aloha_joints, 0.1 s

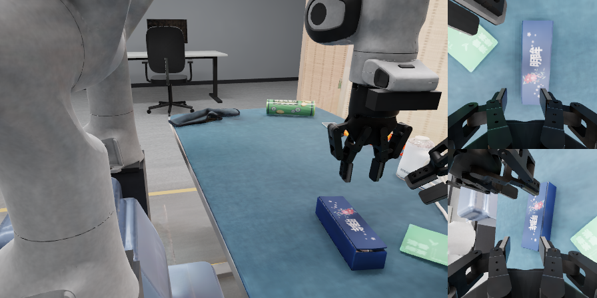R joints -21 36 10 -94 13 84 -141, 491 -278 139, -61 43 -66, 75 4 -67, 39. L joints 2 37 -51 -108 37 127 -13, 457 -178 119, 0 1 -100, -99 13 0, 44. Camera 114 -600 353, 21 91 -37, 98 -22 0
[0.038, 0.654, -0.883, -1.884, 0.643, 2.222, -0.235, 0.51, -0.364, 0.621, 0.182, -1.644, 0.219, 1.473, -2.464, 0.45]

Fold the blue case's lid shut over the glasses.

[0.084, 0.616, -0.919, -1.921, 0.612, 2.222, -0.215, 0.57, -0.367, 0.615, 0.181, -1.637, 0.216, 1.459, -2.466, 0.53]
